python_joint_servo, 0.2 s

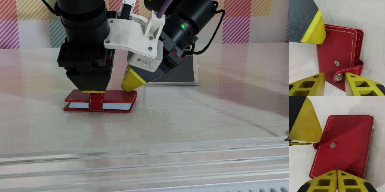R joints 35 112 58 -22 -49 -43, 220 3 30, -30 71 -64, 93 7 -36, 0. L joints -67 87 42 -23 -26 42, 189 53 50, 53 -13 -84, -82 18 -54, 23. Camera -373 65 197, 94 -14 -30, -14 -99 0
right.servo_j([0.618, 1.953, 1.018, -0.390, -0.849, -0.745])
right.gripper.move(0.000)
left.servo_j([-1.166, 1.523, 0.737, -0.400, -0.455, 0.728])
left.gripper.move(0.023)

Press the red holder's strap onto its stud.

right.servo_j([0.617, 1.966, 1.010, -0.384, -0.811, -0.758])
left.servo_j([-1.162, 1.544, 0.742, -0.374, -0.448, 0.728])
left.gripper.move(0.022)
